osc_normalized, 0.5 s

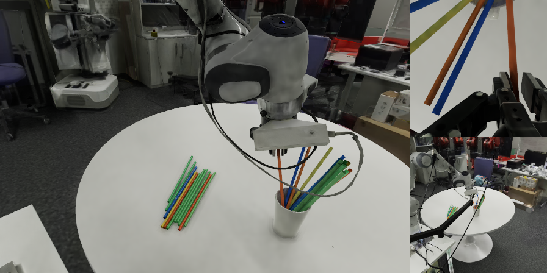R 650 -144 203, 42 9 -90, -60 78 -20, 18. Camera 133 -386 547, 62 61 -50, 71 -70 3

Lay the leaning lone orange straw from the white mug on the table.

[0.003, 0.003, -0.002, 0.001, -0.004, -0.001, 1.00]
